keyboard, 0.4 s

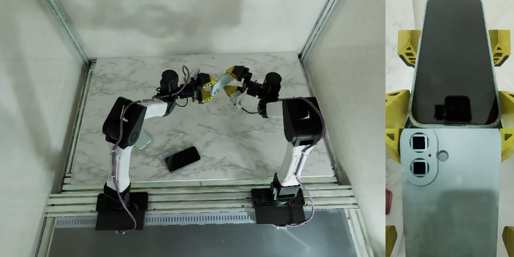R 126 786 628, -91 0 43, 2 -100 2, 93. L 66 784 585, 99 2 12, 1 -100 3, 75. Camera 985, -2 89 46, 100 2 0

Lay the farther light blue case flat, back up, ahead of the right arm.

R> x33 L> x11
